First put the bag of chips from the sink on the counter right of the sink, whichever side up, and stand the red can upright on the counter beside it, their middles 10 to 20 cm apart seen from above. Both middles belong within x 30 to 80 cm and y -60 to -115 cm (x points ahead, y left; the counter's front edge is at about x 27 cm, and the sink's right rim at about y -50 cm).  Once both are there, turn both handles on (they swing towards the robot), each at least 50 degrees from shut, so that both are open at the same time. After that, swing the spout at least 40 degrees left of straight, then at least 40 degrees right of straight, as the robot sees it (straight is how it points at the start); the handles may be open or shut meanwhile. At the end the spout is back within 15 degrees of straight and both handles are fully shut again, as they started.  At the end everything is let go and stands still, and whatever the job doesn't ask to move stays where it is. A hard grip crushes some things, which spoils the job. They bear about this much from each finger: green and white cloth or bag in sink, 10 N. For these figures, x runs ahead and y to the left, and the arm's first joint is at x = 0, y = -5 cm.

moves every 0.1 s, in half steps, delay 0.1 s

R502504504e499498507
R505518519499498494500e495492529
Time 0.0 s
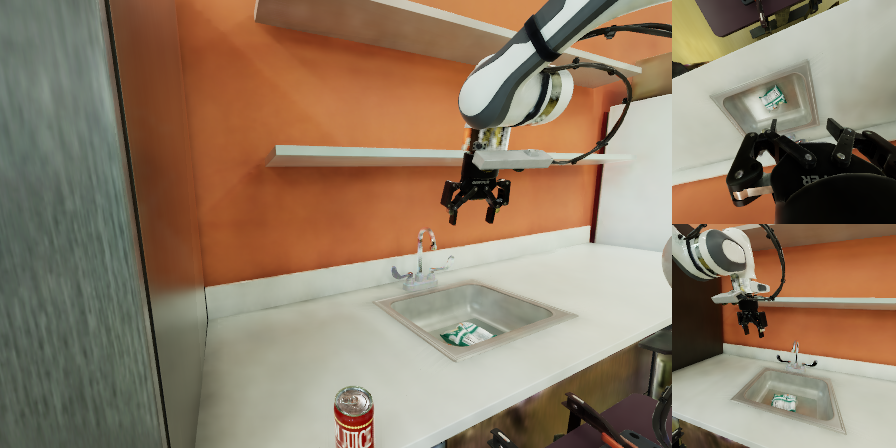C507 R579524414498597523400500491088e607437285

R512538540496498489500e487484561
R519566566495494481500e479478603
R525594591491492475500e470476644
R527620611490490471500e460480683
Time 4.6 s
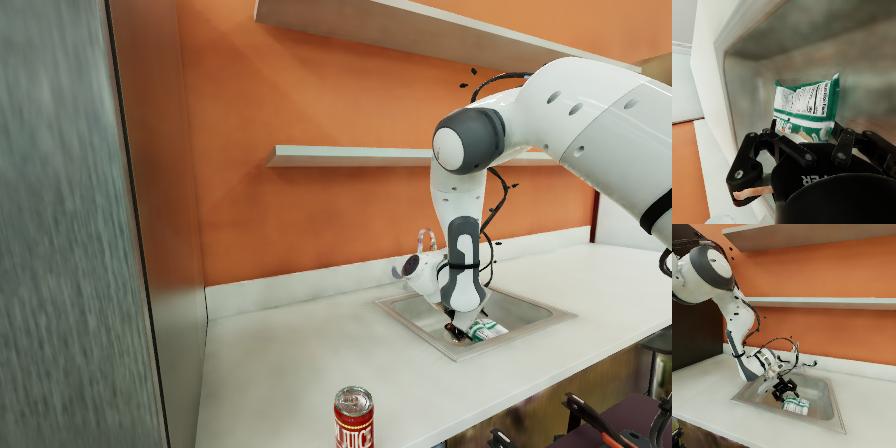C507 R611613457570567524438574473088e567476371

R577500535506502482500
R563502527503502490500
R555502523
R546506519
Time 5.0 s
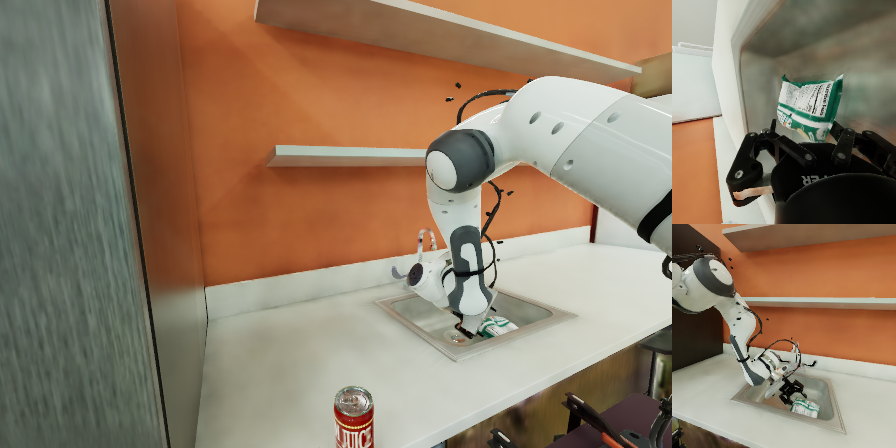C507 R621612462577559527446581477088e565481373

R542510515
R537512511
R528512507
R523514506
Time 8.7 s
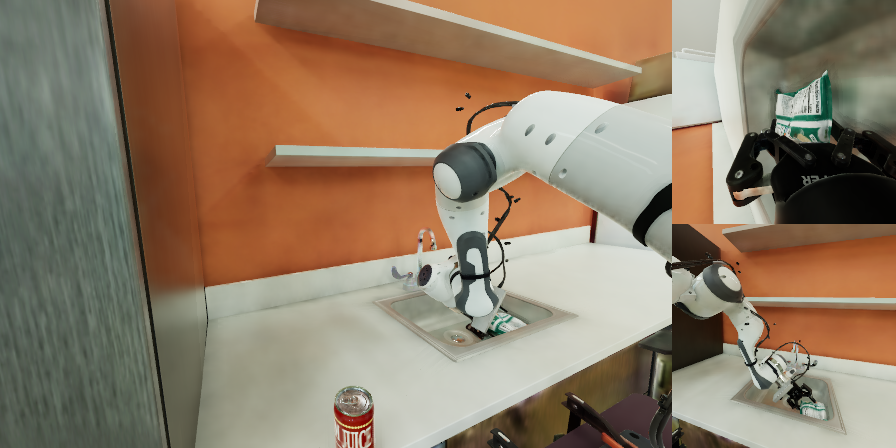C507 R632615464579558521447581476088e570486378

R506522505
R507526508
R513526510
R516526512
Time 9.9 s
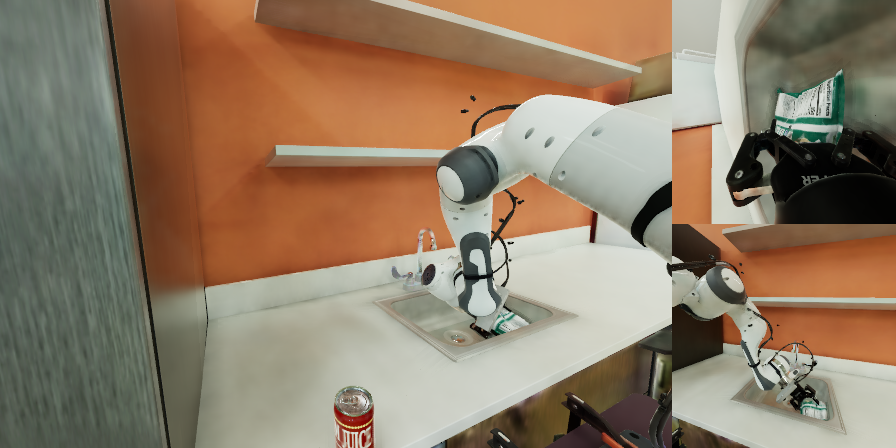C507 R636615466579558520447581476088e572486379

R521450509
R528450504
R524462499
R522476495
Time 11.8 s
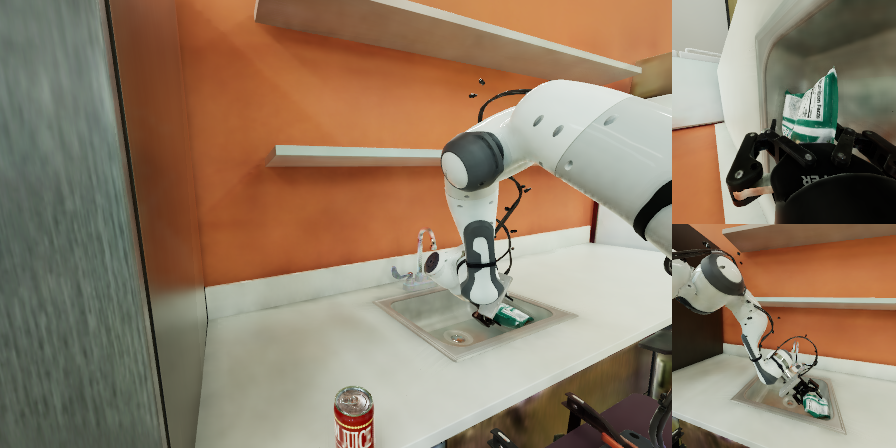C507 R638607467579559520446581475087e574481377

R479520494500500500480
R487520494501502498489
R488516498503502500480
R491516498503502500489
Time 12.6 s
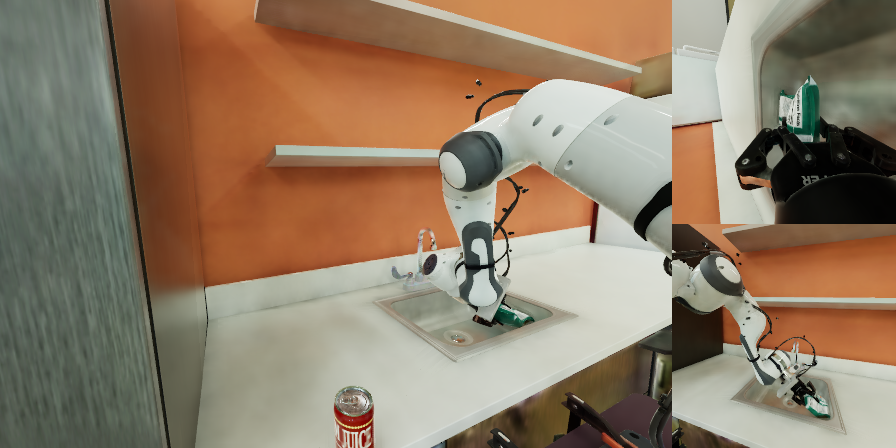C507 R636608466578559521446580473056e573481377

R496512502
R496512502
R496510505
R495508506
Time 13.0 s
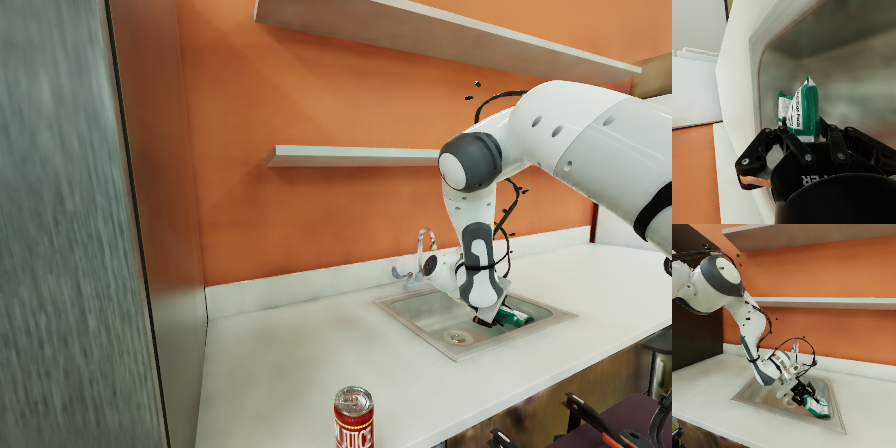C507 R636609465578559520446580475056e572482377

R497504508
R493478505
R492452504
R492408501
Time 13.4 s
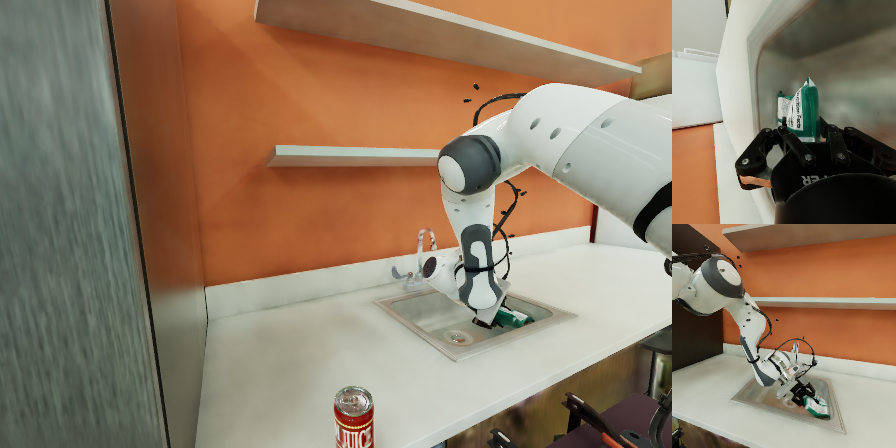C507 R635610466579558520446581475056e572482377

R494368498
R505340494
R515330484
R520350475495500503500
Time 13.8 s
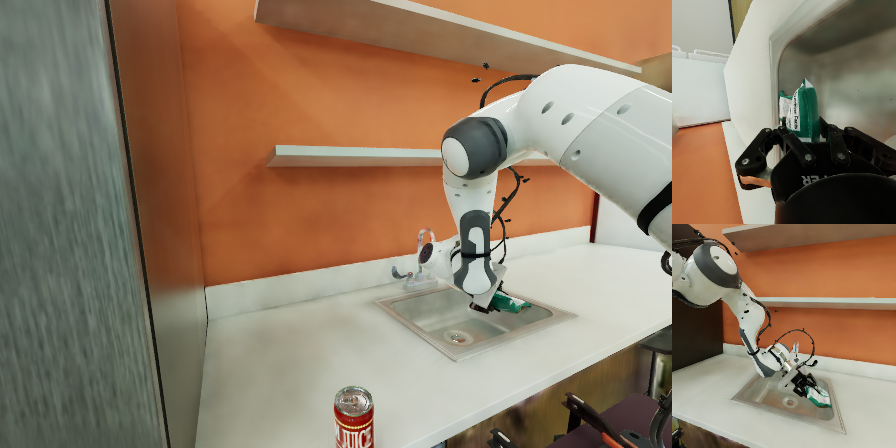C507 R635595469580557522448582478056e573475373

R522376469495500503500
R510424467493498505500
R499460469493496505500
R492484471492496504500
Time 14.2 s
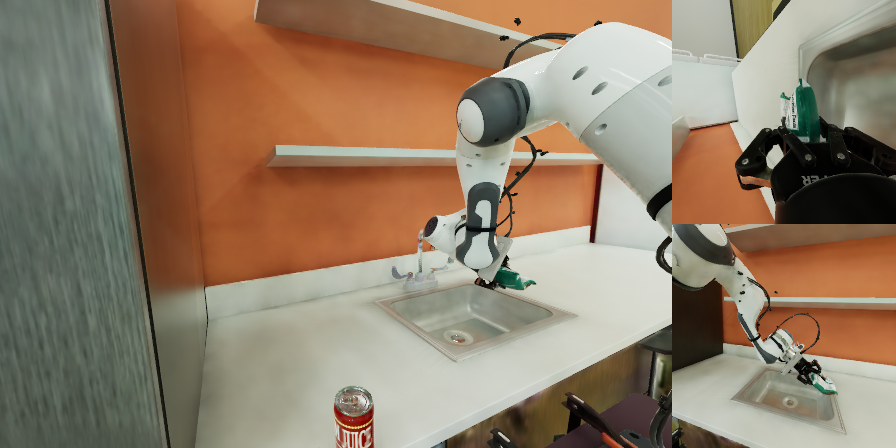C507 R639578469580557520447582479056e577464367

R491492475493496502500
R491494480494496501500
R491492483496496502500
R494490485496496502500
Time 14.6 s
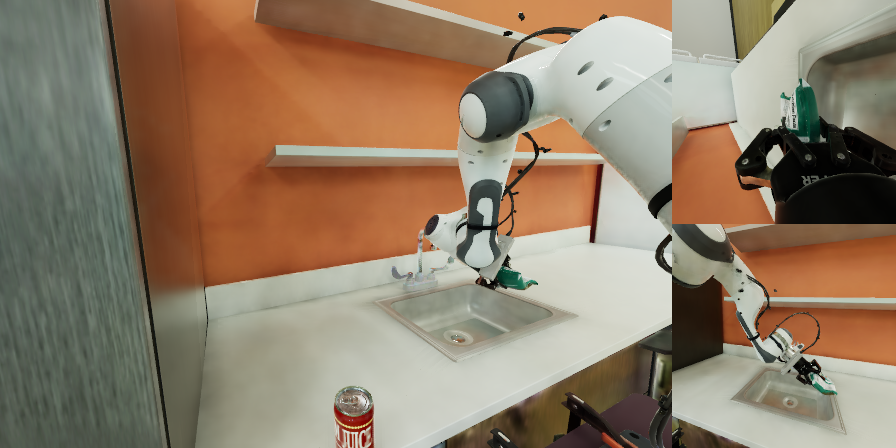C507 R638578467579557520447582478056e578462366

R496488489
R501490493
R502494497
hold
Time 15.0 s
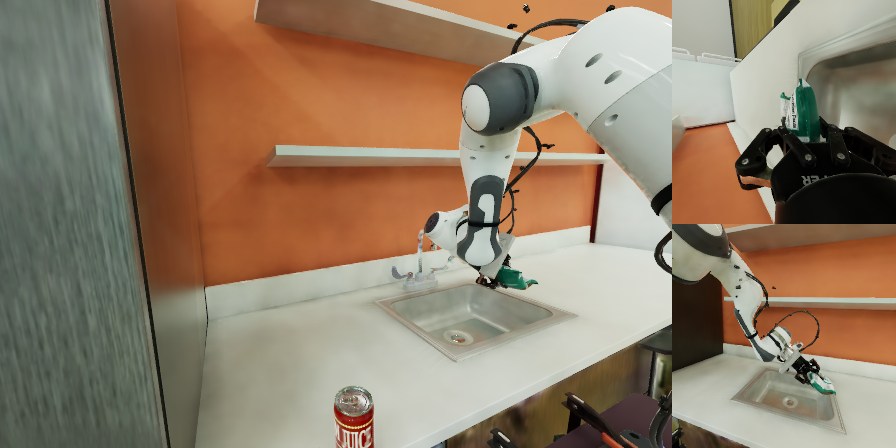C507 R638576465579558520446581476056e578460364

R502502504
R501504506
R499504507
R499504507
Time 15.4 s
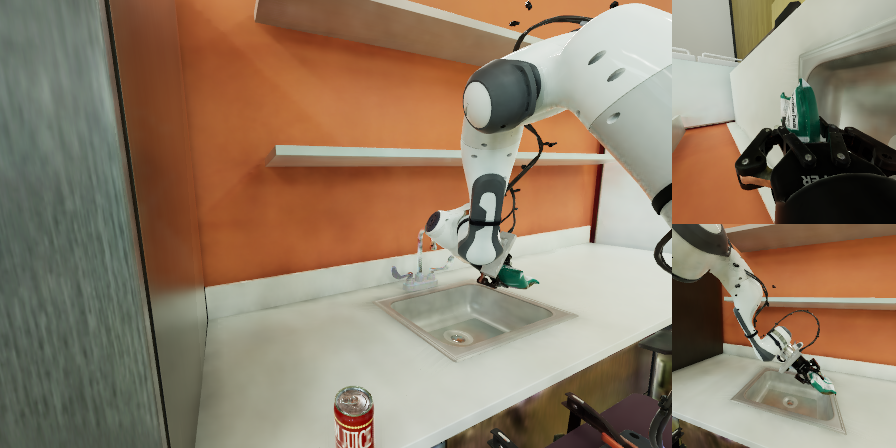C507 R638576465579558520446581475056e578460364

R499504507
R499504507
R499504507
R501504506
R501504506
R501504506
R502502504
R502502504
R502500504
R502500504
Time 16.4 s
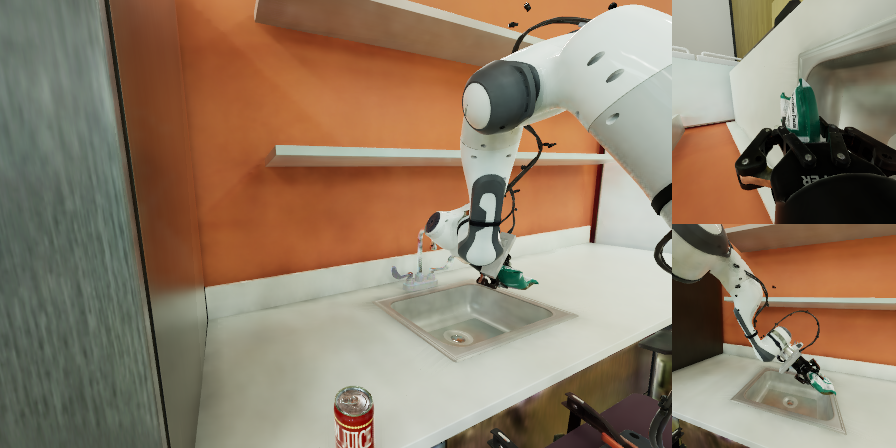C507 R638577465579559520446581475056e578460364

R502500504
hold
hold
R521500506
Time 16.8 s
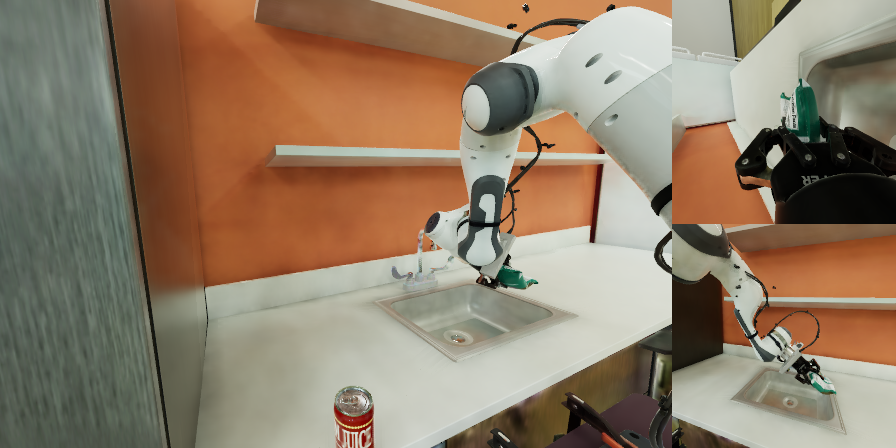C507 R638576466579558520446581476056e578461365

R541498509
R568498518502498501500
R585500521
R595502525
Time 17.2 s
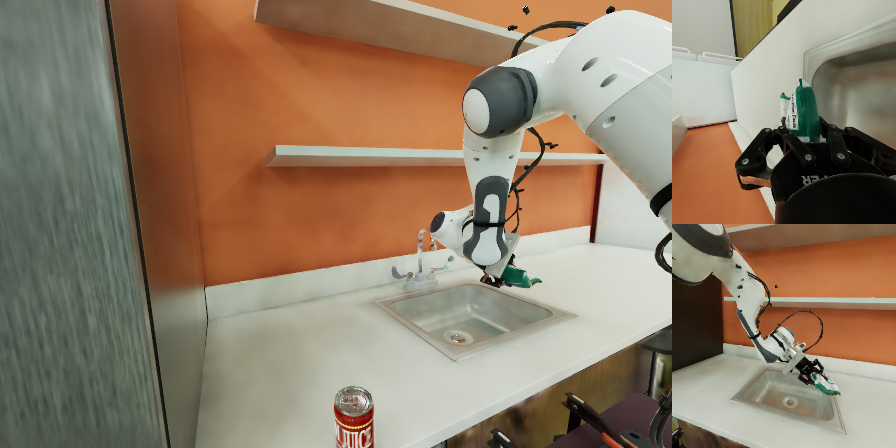C507 R643576467579558521447581477056e579461366

R597502526502498501500
R594502529
R592502529
R565502524
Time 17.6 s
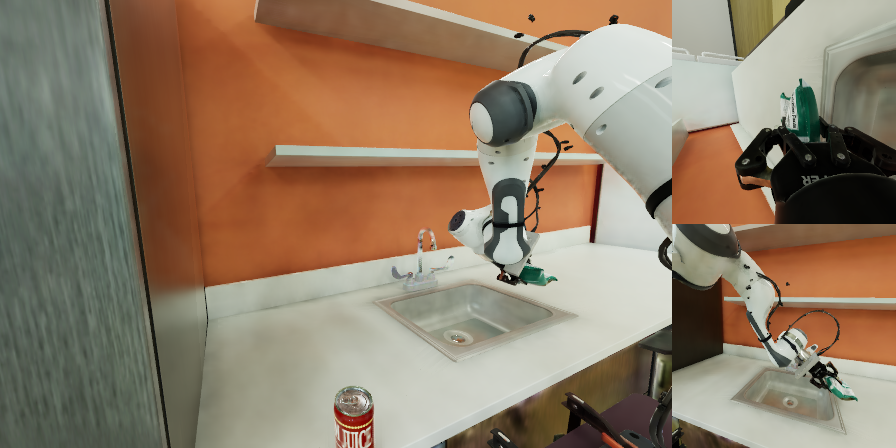C507 R658576470578558522446581479056e584464369

R567502525498496499500
R571502526
R583500530498494499500
R565502524
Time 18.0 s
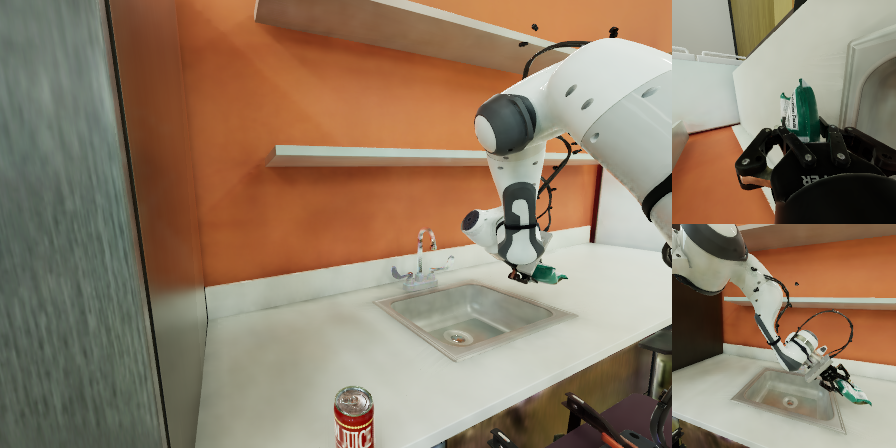C507 R669576473579558523446582479056e589467373

R568504523
R567508525500496500500
R566512527
R566516527
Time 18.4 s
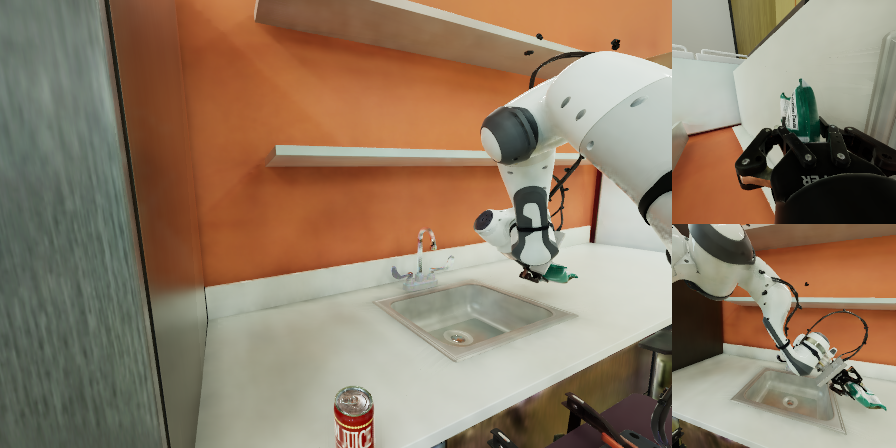C507 R679576476578557524446582479056e593470376

R563522524
R560524524
R557528525
R556530526
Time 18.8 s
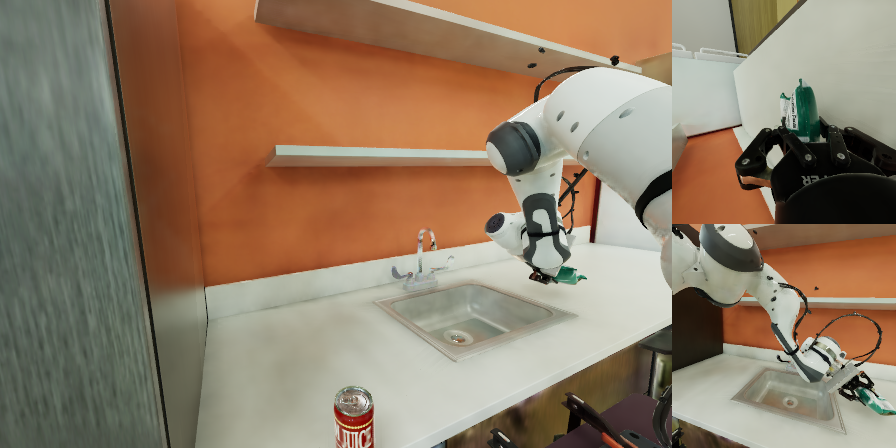C507 R689579478579557525447582479056e598475379

R553532527
R551534525
R534526522498500503516
R519518518498500503516
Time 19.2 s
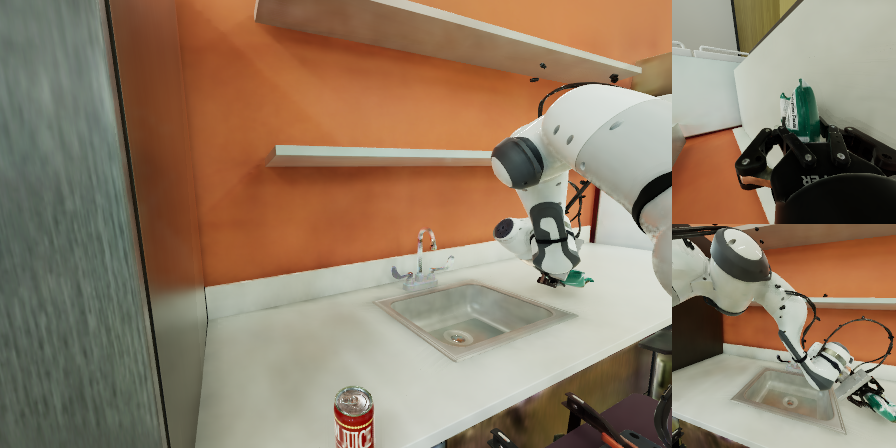C507 R697583480579556525448583479057e602480382

R506510515499500504514
R498504512499500504505
R497504508
R496504505
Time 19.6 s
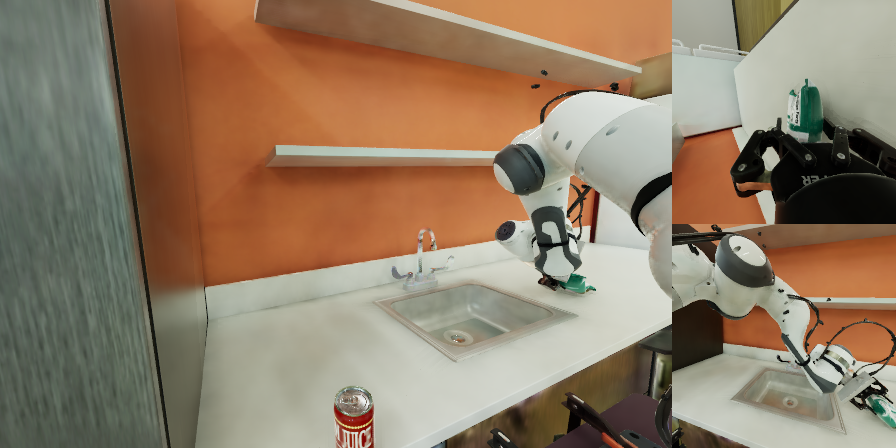C507 R699584481579556525449583478072e603483383

R499504502
hold
hold
hold
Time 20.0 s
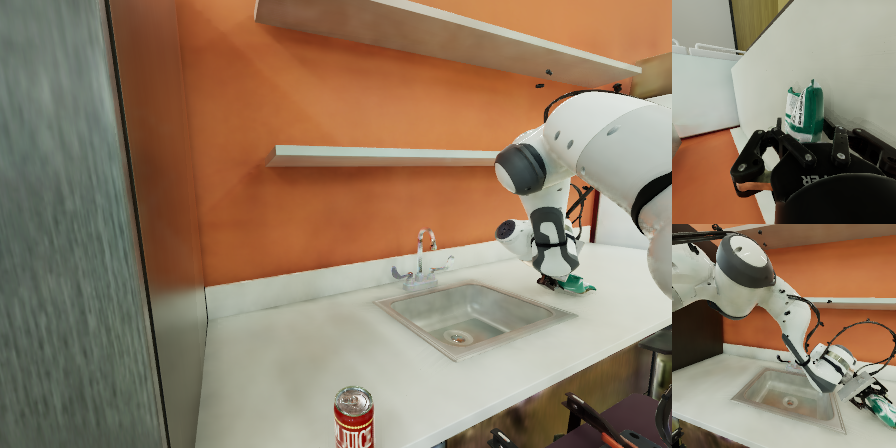C507 R698585482578557525447582478072e604483383

hold
R485502493
R473508489
R458508482
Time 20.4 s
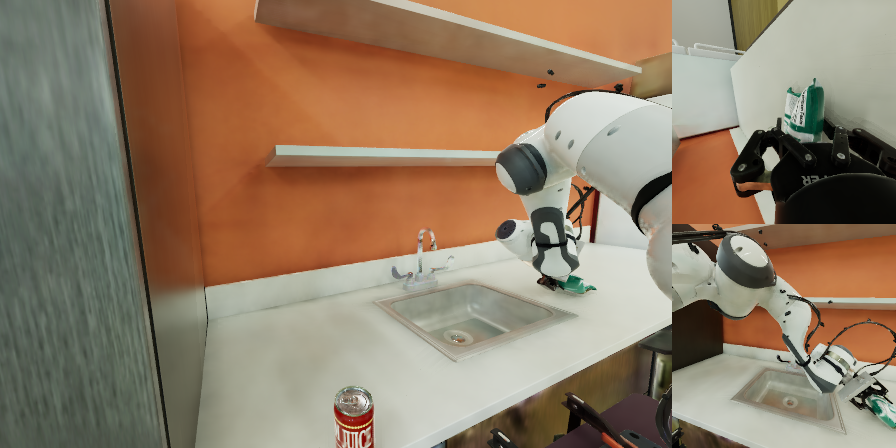C507 R698585482578558525447582478072e604483383

R447508473
R430496460
R420482447
R428468443
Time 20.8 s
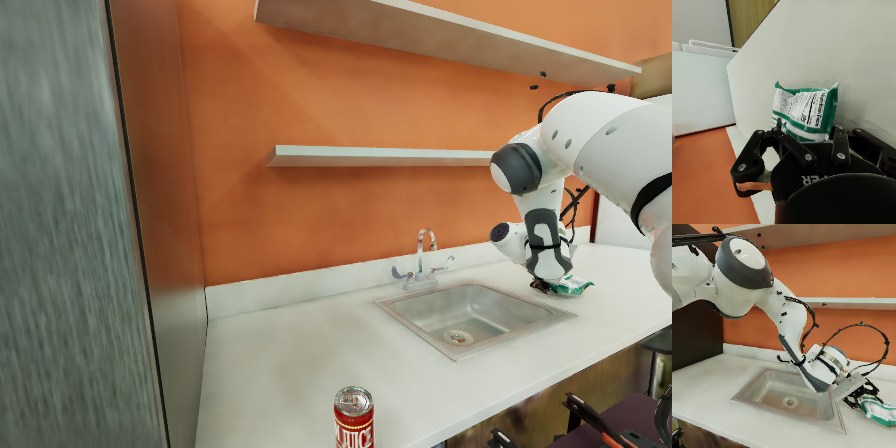C507 R691588482577559526446581477072e601482383

R439428429500502503515
R453392417500500510515
R464364407500498516513
R476390417500498513500
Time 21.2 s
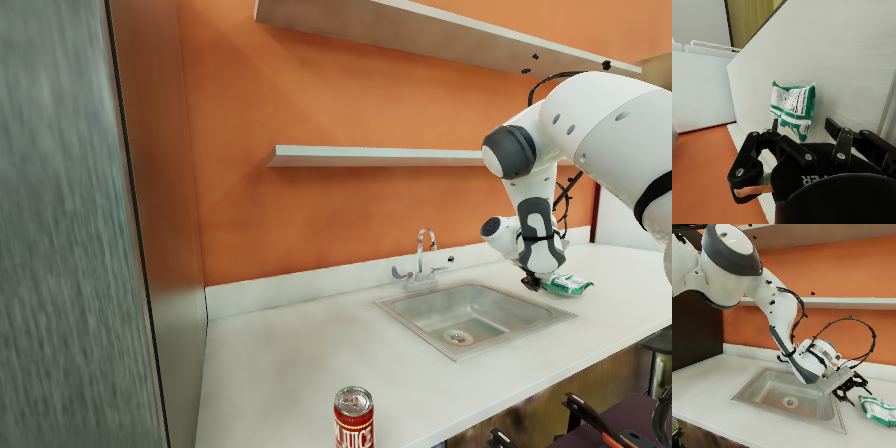C507 R682581478576560526445580477085e596473378

R471392414498494516500
R468416418496494515500
R466426424496494515500
R470452438497496510500
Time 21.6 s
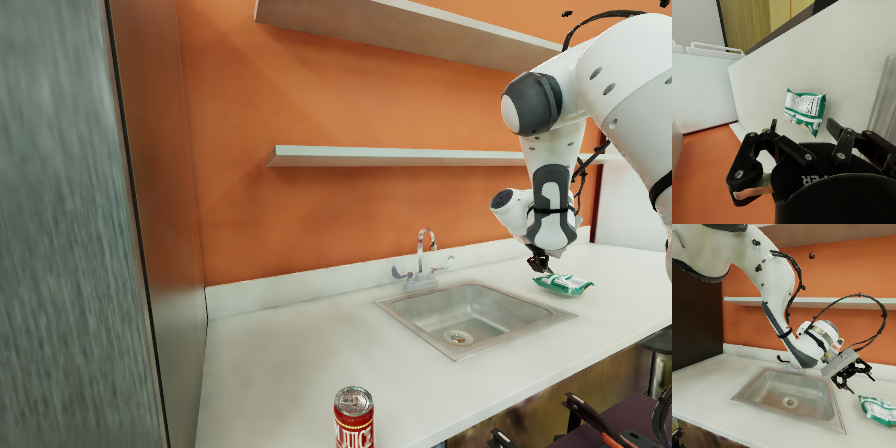C507 R681564471571564528440577476087e598458367

R476476450498498506500
R481496459
R485506468
R490506474
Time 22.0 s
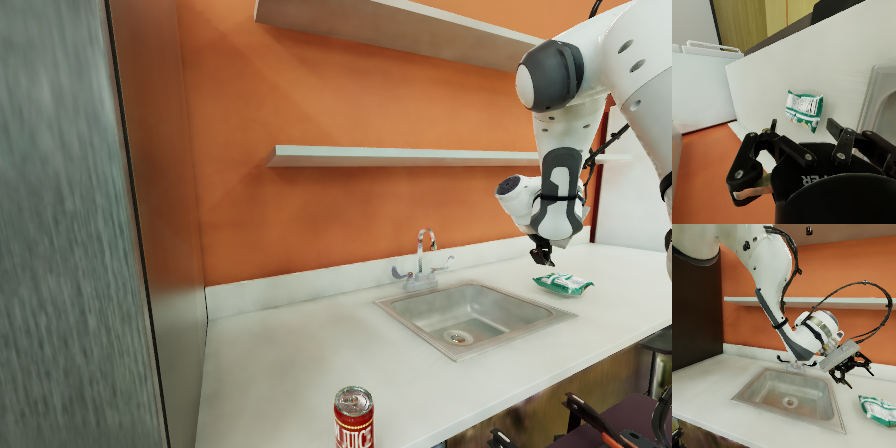C507 R678559467569567529438574475087e599452360

R493502477
R496498479
R498496483
R500494490
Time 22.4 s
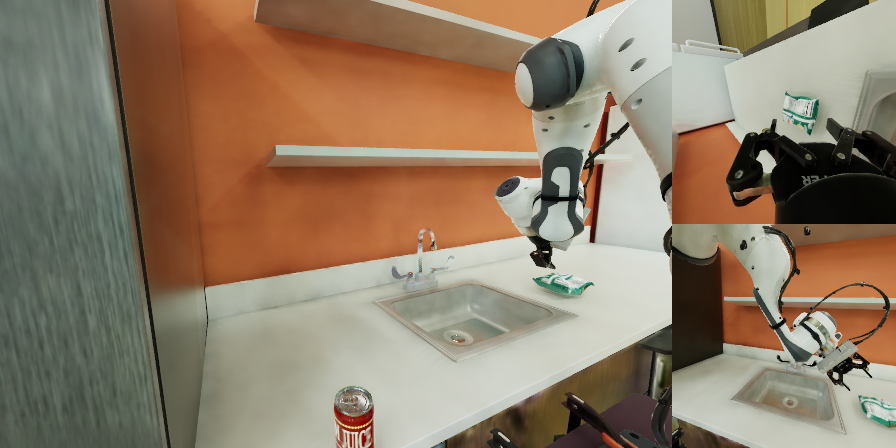C507 R677560465569567528438574473087e599452360

R501496496
hold
hold
hold
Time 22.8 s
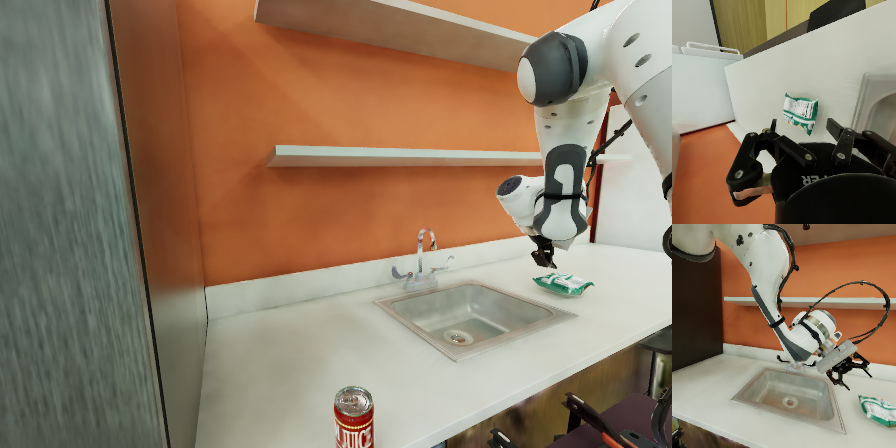C507 R677559464569567528438574474087e599451358

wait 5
R500502503
R500502503
R500502503
hold
hold
hold
hold
R482504506500498503500e498500499
R426512513501492511500e489492488
R339520520503484522500e476480473
R237530513503474535500e464466449
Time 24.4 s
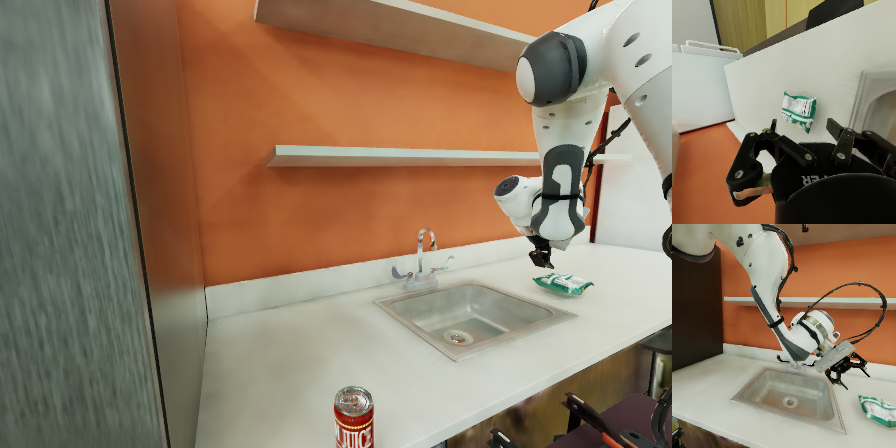C507 R673560465568567530438574473087e597450358

R275524500502480532500e471466449
R215522473501474541500e473454428
R156520432497466549500e481444405
R227512432496472543500e493452415
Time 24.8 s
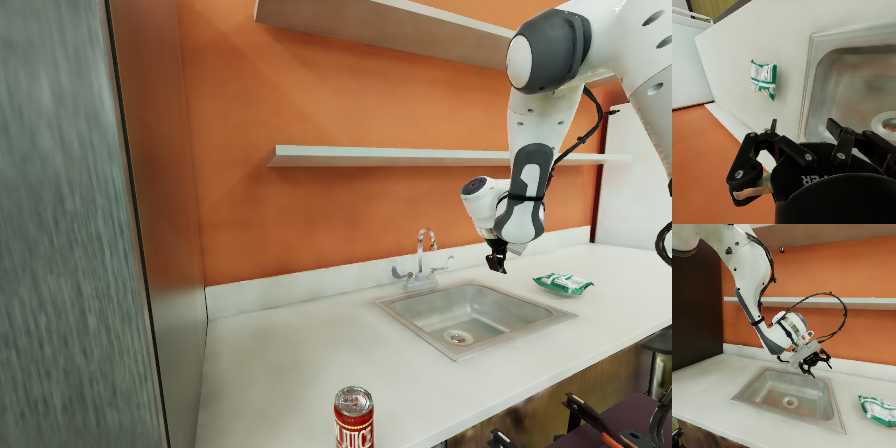C507 R635566469553575539432565466087e591448353

R168508385493464548500e498446396
R278498403494476536500e512458420
R212500348488464544500e519454402
R298494378491474534500e524464425
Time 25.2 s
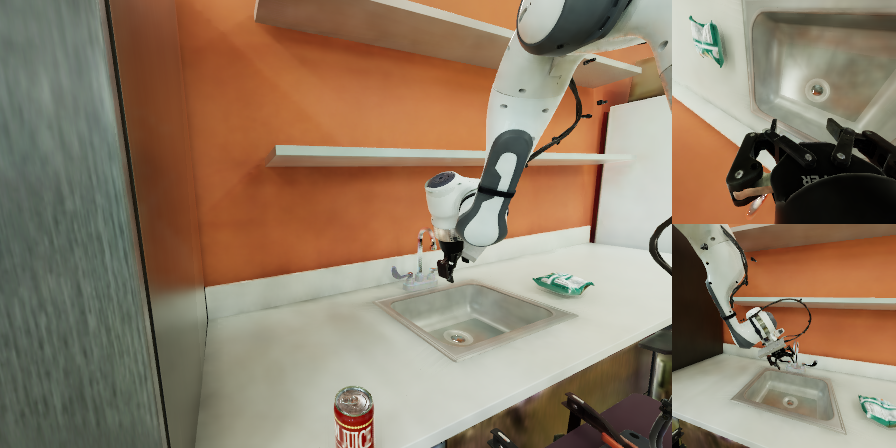C507 R589569458531584544428551453087e587443343

R229494311485462542500e532460405
R312490351488472531500e533468426
R262486278482460539500e546466409
R341484330485470529500e545474431
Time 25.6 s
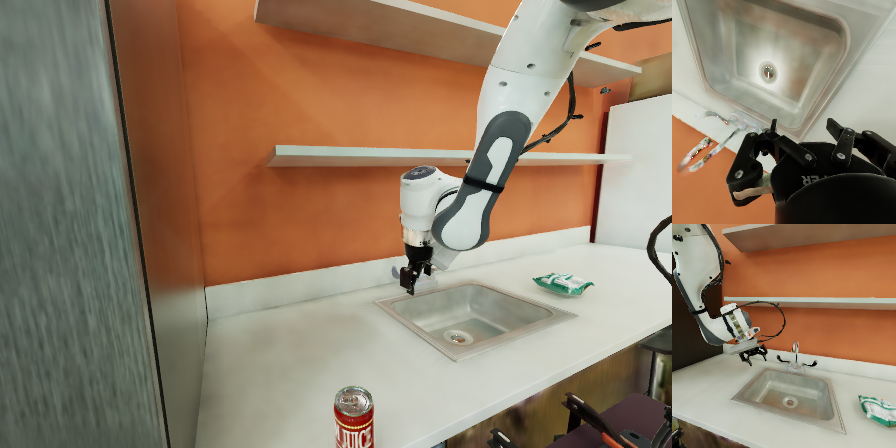C507 R552570437511590542430537438087e587439333

R308482259481458534500e560472418
R377480321486468524500e555480437
R356480253480458528500e572480429
R411480320487470520500e564486448
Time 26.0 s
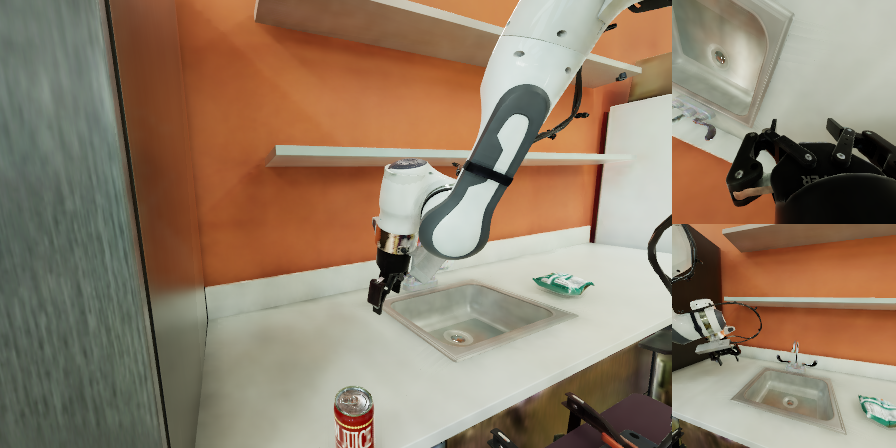C507 R525570408492593535439523425087e591436325

R403480262481462524500e578488444
R419480229479458524500e591490447
R444482284482466519500e579494458
R466484279484464518500e587496464
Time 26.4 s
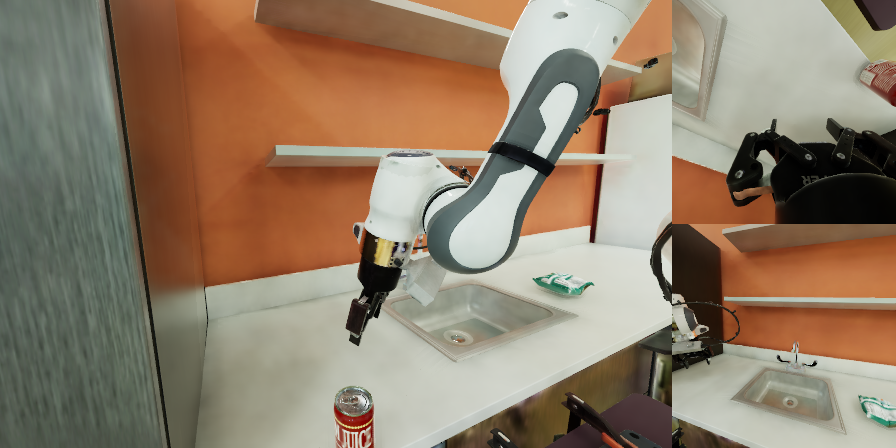C507 R509569374479595524452512413087e597434318

R487482304485468516500e588500473
R498486319486470514500e583502479
R507486363489476514500e571504485
R509486421493486512500e556504491
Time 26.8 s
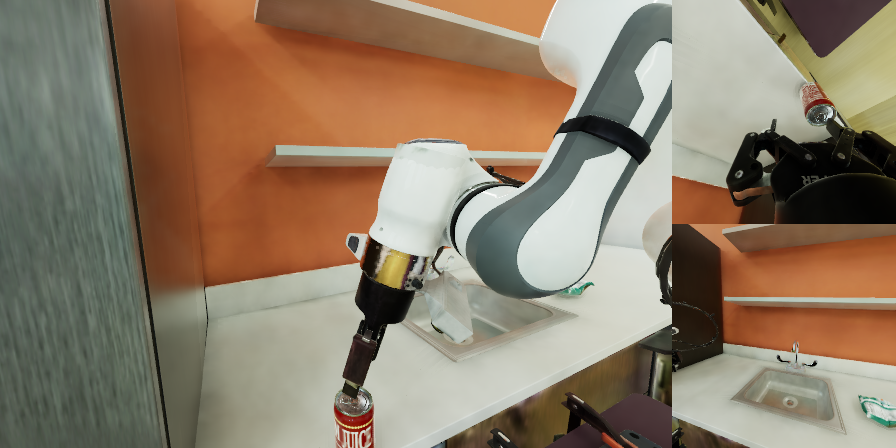C507 R505569345472595514466504406087e604434314

R509486466495492509500
R506486489497496508500
R502486494498498506500
R501488496498498506500
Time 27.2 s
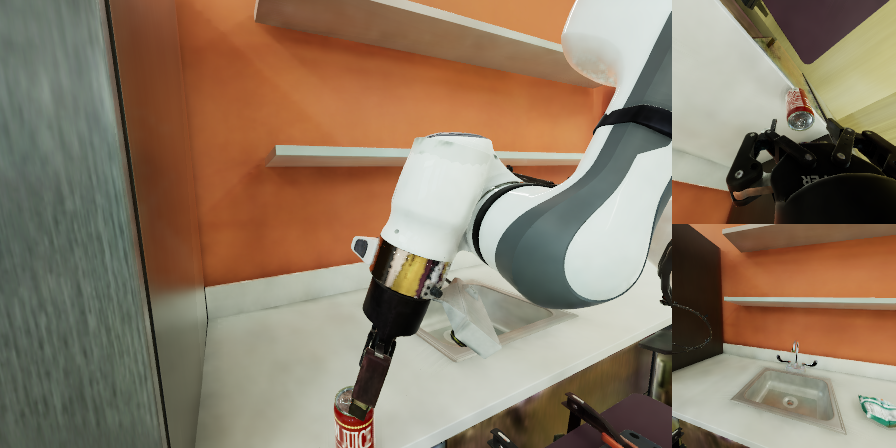C507 R506569338470595511469501405087e608434314

R502490497498498506500
R502490497498498506500
R502494497
R503496500
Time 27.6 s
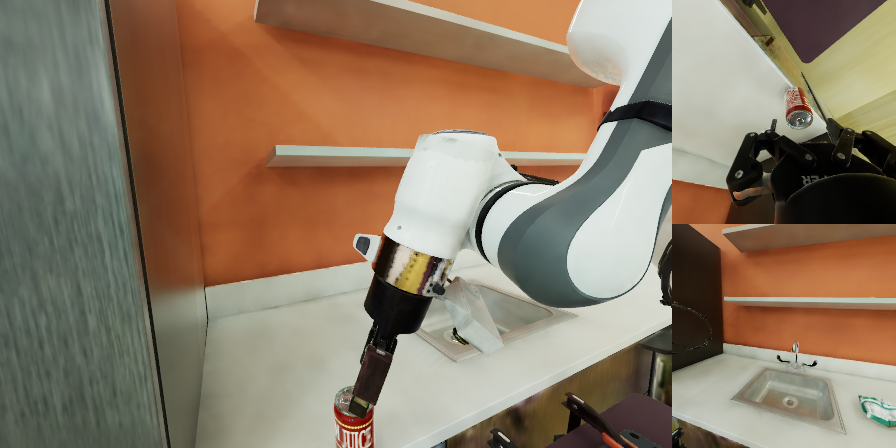C507 R506568338468594510470500405087e610434313

hold
hold
hold
hold
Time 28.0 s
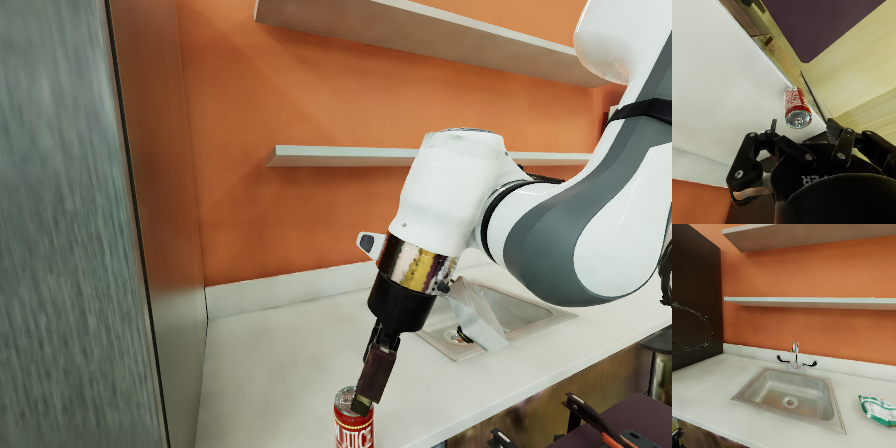C507 R506567338467594510470499404087e611434313

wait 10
R499514502
R500526500
R497534500
R496538502
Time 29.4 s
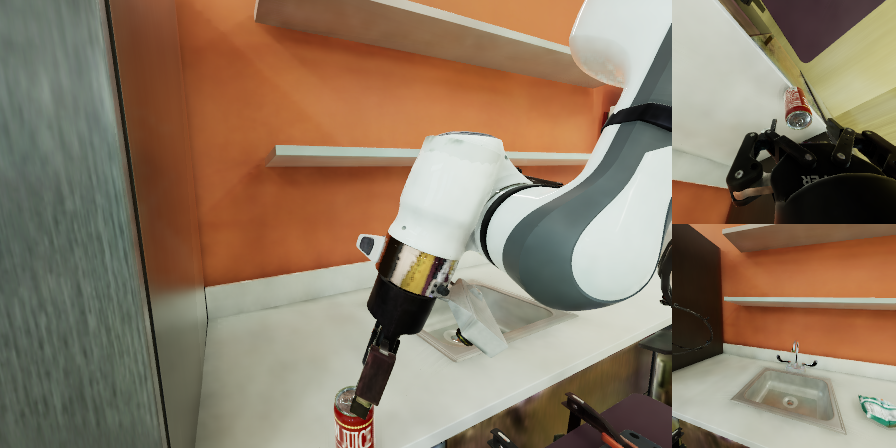C507 R506569338466594510470499405087e609434314

R492538501
R489536501
R483540502
R480542502
